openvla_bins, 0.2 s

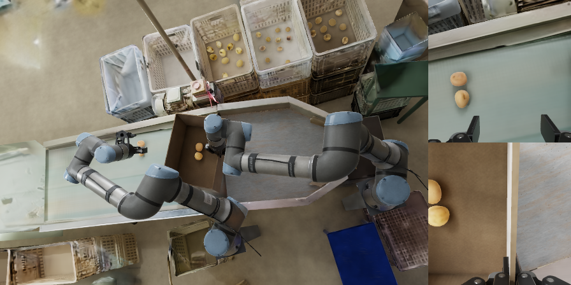R 27 61 1488, 10 45 89, 97 14 -19, 5. L -386 33 1586, 27 -6 96, 96 4 -26, 68. Camera 1607, -27 -23 -94

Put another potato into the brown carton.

128 128 128 128 128 128 1 108 138 167 131 129 126 197
